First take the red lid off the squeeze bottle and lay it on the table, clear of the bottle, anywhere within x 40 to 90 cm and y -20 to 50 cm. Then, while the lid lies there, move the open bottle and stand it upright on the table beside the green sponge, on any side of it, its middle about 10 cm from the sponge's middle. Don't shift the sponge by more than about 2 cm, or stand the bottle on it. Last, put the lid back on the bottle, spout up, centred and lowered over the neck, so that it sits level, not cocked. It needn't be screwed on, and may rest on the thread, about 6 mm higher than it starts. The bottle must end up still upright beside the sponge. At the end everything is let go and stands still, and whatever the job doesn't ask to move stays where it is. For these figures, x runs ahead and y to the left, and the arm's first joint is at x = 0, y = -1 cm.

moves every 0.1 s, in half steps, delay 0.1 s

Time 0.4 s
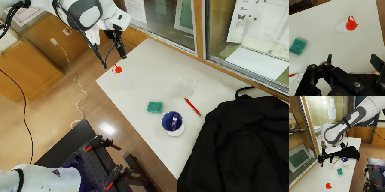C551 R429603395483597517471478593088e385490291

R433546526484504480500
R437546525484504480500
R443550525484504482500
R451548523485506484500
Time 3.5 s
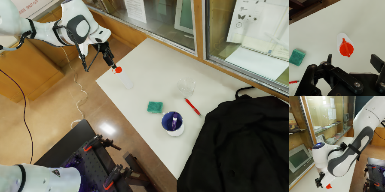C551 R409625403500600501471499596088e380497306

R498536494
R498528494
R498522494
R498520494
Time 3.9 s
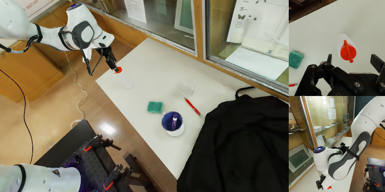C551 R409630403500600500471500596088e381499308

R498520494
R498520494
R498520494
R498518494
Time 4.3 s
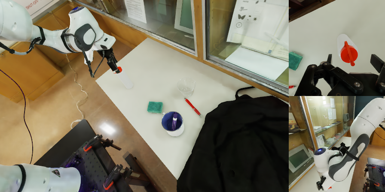C551 R409633403500600500471499596088e381501309

R498512494
R498506494
R498500494
R498498494
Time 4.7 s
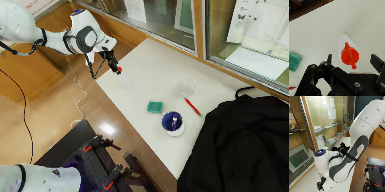C551 R409635403500600500471500596088e381501310

R498498494
R498498494
R498498494
R498498494
R498498494
R499496496
R499496496
R499496496
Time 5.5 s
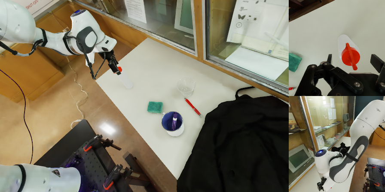C551 R409635403500600500471500596088e381501310

R499496498
R499496498
R499496498
hold
hold
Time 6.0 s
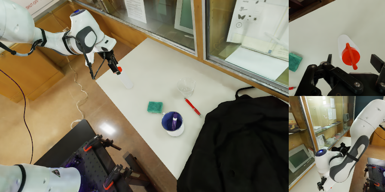C551 R409635402500600501471499596088e381501309

hold
hold
hold
R500502500498500501460
R501502502498500501460
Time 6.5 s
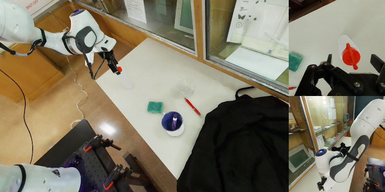C551 R409635402500600500471499596086e381501309

R501502502498500501460
R501502502498500501460
R501502502498500501460
R501502502498500501460
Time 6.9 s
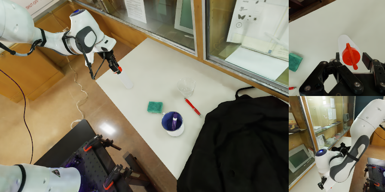C551 R409635402500600500471499596047e381501309

R501502502498500501460
R501502502498500501460
R500476500498500501460
R500450500498500501460
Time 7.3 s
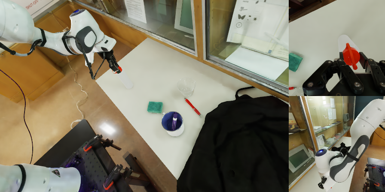C551 R409634402500600500471500596041e381500309

R509438474
R516432447
R520436427
R521456404
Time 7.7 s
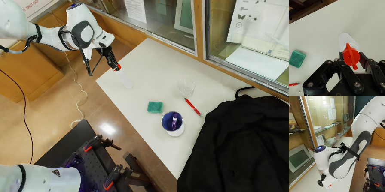C551 R412627400501600499472501596041e380497305

R522476391
R522490385
R514496408
R512516421507496502490
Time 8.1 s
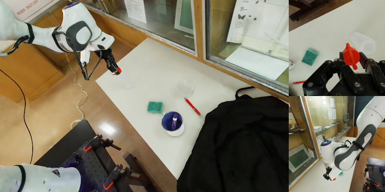C551 R416625385500600496473504596041e379492298

R510534430509496502490
R512552428509496502490
R511544445507498502490
R510554457507498502490
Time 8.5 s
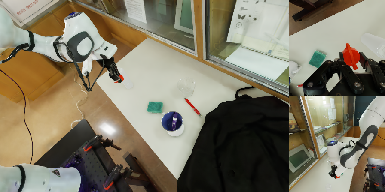C551 R418631375500600497472503596041e380490295

R508564472507498502490
R506584479509496502490
R506576486507496502490
R506586492506498500490
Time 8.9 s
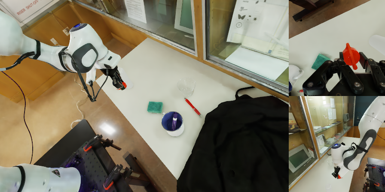C551 R418640370500600497472503596041e382493298

R508590498506498500490
R506598500506498500490
R507582502506498500490
R506584507506498500490
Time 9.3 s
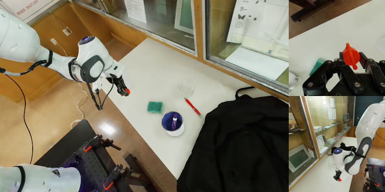C551 R418652368500600497472503596041e386498304

R510580512506496500490
R510578514506496500490
R511572516506498500490
R511560516506498500490
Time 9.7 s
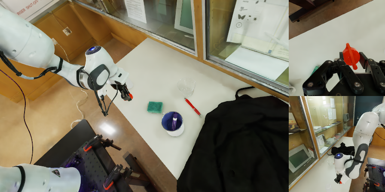C551 R418662368500600497472503596041e388504310

R511550516506498500490
R510542514506498500490
R508536514506498500490
R508532512506498500490
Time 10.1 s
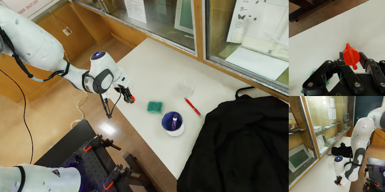C551 R418668368500600497472503596041e390509313

R508530512506498500490
R508528512506498500490
R508528512506498500490
R507524510506498500490
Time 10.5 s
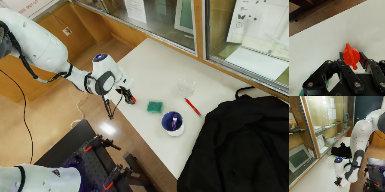C551 R418671369500600497472503596041e391511315

R507518510506498500490
R507514510506498500490
R507510510506498500490
R507508510506498500490
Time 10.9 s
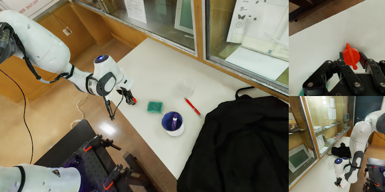C551 R418673369500600497472503596041e391512316

R507506510506498500490
R506506507
R503506503
R501504502
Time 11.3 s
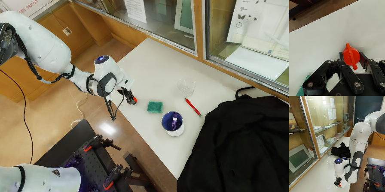C551 R419673370500600499471501596041e392513316

hold
hold
R496502501
hold
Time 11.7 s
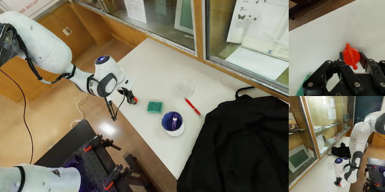C551 R420673370500600499471500596041e392513316

hold
hold
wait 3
R498502501500500500540
R498502501500500500540
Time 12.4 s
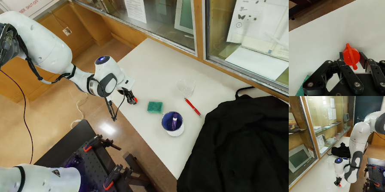C551 R420673370500600500471500596041e393513316

R498502501500500500540
R502500499500500500540
R506470500501500498531
R508444500501500498522
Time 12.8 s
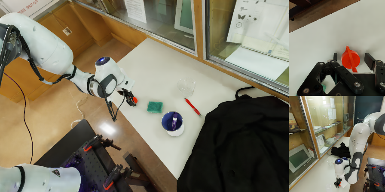C551 R418675370499600500471500596075e392513316

R506402498499500498513
R504364493
R497334484
R491318478
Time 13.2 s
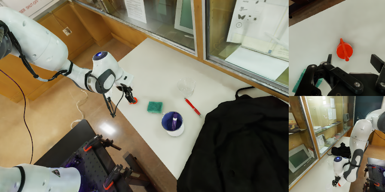C551 R421664374501600502471498596088e390507312

R486358469
R480364475
R474366483494500502500
R467366514494500502500
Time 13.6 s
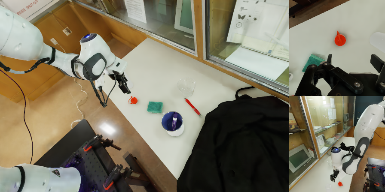C551 R421644376501600502471498596088e385496302

R458364542
R454396562494502502500
R455432572494504502500
R460464575494504502500
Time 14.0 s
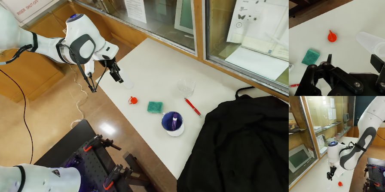C551 R416628385501600503469497595088e380492298

R465492571492504502500
R474510566492504502500
R480518558492504500500
R485520548492504500500
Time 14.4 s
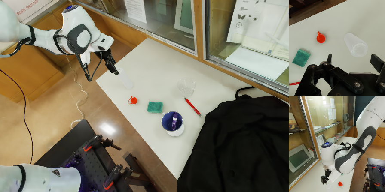C551 R411627396500600503469497595088e380495302

R488514535492504500500
R492512521494504500500
R495512510493504498500
R497510503493504498500
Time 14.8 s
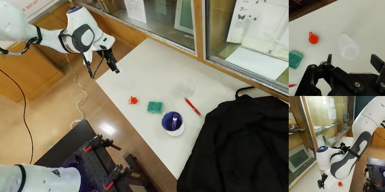C551 R410631402499600503469497595088e380499307

R498510501493504498500
R498510501493504498500
R498510501495504497500
R498510501495504497500
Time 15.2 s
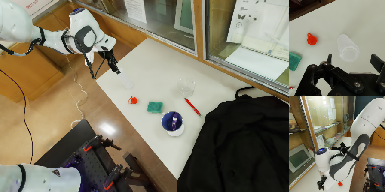C551 R409634402499600502470498595088e381500309

R499504498495504497500
R499498498497504497500
R501494498
R501492498
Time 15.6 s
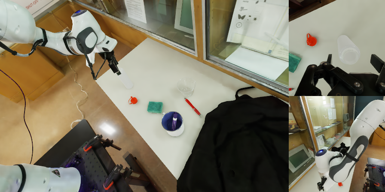C551 R409636402498600501470499595088e381501310

R501492498
R501492498
R501492498
R503494495
